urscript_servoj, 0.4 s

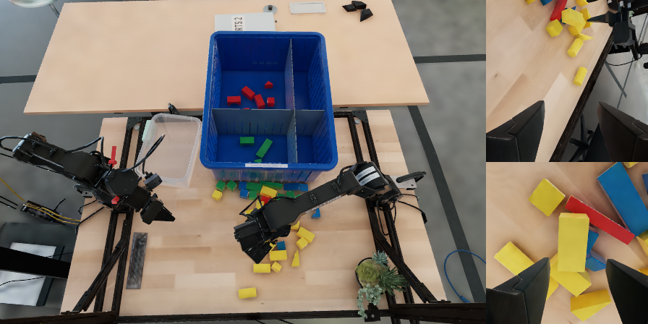R joints 21 126 110 -73 1 65, -150 -56 101, 0 1 -100, 72 -70 -1, 39. L joints -24 42 43 -42 0 -73, -106 234 226, -31 -70 -65, -52 -44 73, 40. Camera -334 20 1026, 44 0 -90, -2 -100 -1
servoj([0.3620, 2.1991, 1.9143, -1.2706, 0.0118, 1.1306]) # right
rq_move(129) # right
servoj([-0.4256, 0.7343, 0.7537, -0.7284, -0.0037, -1.2758]) # left
rq_move(127) # left

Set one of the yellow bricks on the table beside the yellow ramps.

servoj([0.3598, 2.2279, 1.9533, -1.2892, 0.0090, 1.1547]) # right
rq_move(128) # right
servoj([-0.5189, 0.6123, 0.6439, -0.6507, 0.0210, -1.2748]) # left
rq_move(125) # left
